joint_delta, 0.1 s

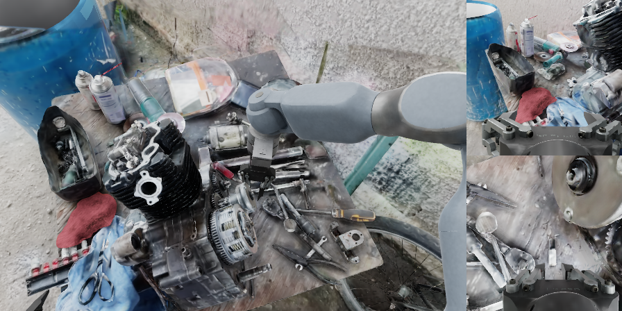R joints -134 -76 72 75 32 32 -56, 456 -50 41, -28 13 -95, 35 94 3, 25. L joints 131 -51 -110 -121 -52 34 52, 297 447 235, 74 -33 -59, -40 -92 2, 103. Camera 124 76 901, 48 -10 -87, -20 -98 0

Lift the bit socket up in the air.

R498501501504498497505499
